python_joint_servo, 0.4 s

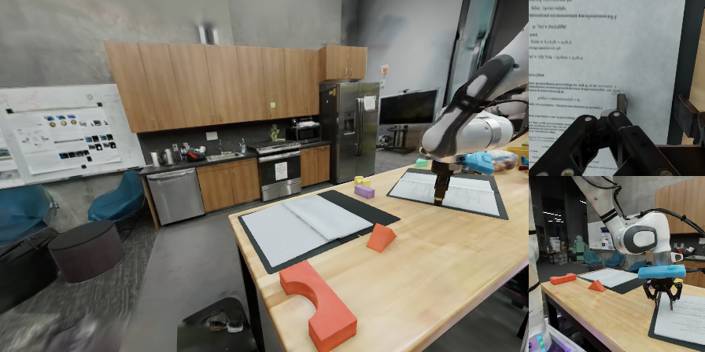R joints -31 0 -18 -145 -8 154 -52, 318 -373 17, 3 -14 -99, -18 97 -14, 45. Camera 152 499 369, 81 -51 -30, -56 -82 -10
arm.servo_j([-0.544, 0.007, -0.308, -2.532, -0.146, 2.684, -0.909])
arm.gripper.move(0.045)

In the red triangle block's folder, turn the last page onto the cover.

arm.servo_j([-0.545, 0.018, -0.309, -2.521, -0.143, 2.681, -0.915])
